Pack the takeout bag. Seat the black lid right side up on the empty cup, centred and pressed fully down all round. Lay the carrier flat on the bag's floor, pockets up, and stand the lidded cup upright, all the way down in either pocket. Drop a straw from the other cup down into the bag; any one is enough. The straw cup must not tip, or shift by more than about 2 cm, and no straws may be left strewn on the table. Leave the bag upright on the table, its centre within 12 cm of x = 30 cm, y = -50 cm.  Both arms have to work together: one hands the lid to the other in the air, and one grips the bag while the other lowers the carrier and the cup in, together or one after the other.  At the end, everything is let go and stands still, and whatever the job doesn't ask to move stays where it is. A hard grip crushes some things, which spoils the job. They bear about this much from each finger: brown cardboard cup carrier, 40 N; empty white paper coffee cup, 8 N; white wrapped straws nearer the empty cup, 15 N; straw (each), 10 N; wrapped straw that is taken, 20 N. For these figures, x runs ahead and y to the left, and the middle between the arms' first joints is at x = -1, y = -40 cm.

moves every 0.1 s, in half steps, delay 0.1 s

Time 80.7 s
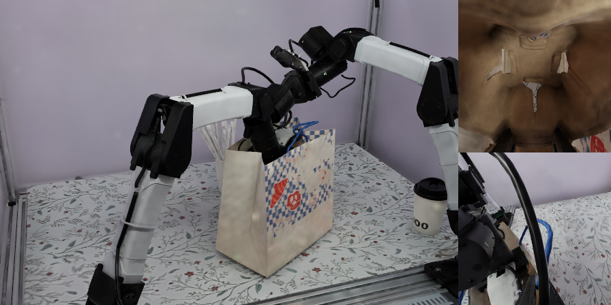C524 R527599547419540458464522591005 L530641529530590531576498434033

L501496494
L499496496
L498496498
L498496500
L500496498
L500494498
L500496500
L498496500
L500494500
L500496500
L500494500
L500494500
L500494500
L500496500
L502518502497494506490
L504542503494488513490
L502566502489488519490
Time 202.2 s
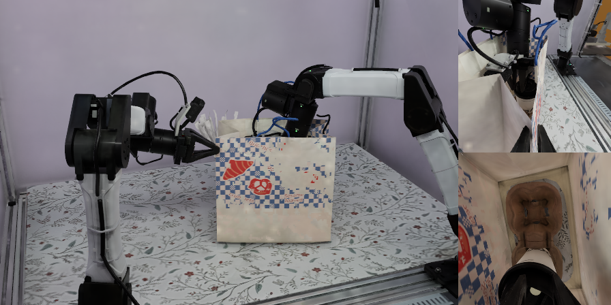C524 R532645544469595495515510598024 L495620528597521513515493401007

R479446509502518529500
R487454508501516524500
R491456507504512519500
R493460507504508517500
R495464507504506513500
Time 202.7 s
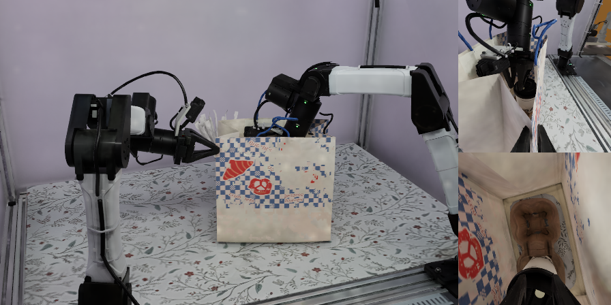C524 R529642544461592496520512597024 L495620528597521514515493401007

R497466506504504513500
R497466506504504513500
R497470506505502511500
R497478504503502508500
R498492502
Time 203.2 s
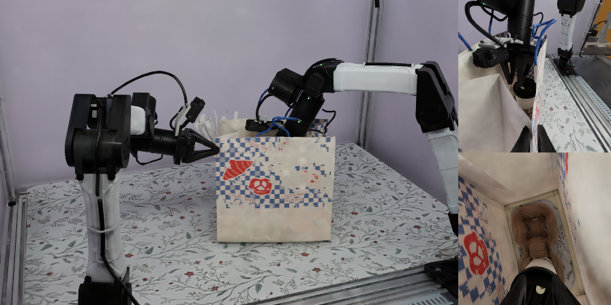C524 R529638545456590499521512597024 L495620528597521514515493401007

R498504500
R500508498
R500508498
R502508500
R500506500
R500506500
R500504500
R500504500
R500504500
R500504500
R500504500
R500504500
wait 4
R500498502500502502500
R497492504499502504500
R497490506499504504500
R497486508501506508500
R497480510501508510500
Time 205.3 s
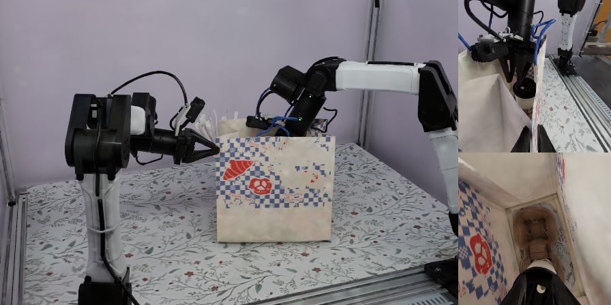C524 R529637545454589499522512597024 L495620528597521514515493401006

R496480512503508510500
R498474514502510512500
R502470516504512513500
R502466514504512513500
R504458515504512515500
